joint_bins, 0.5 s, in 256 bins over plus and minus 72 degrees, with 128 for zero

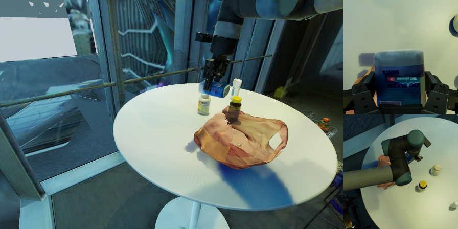R joints -193 -69 83 -105 -82 -26, 662 25 195, 5 13 -99, 23 -97 -11, 57. Camera 307 477 393, 68 -53 -50, -61 -80 2

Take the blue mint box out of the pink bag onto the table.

129 150 122 117 130 86 50
